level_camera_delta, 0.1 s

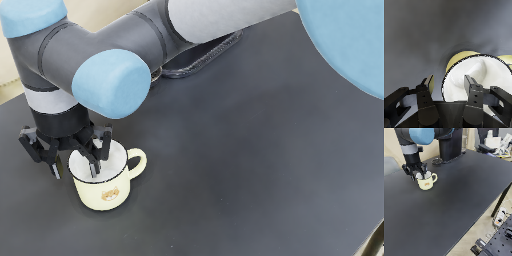R -187 575 471, 0 100 -1, 100 0 4, 48. Camera 642, 0 72 70, 100 0 0

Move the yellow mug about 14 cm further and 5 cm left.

R500485500500500500537
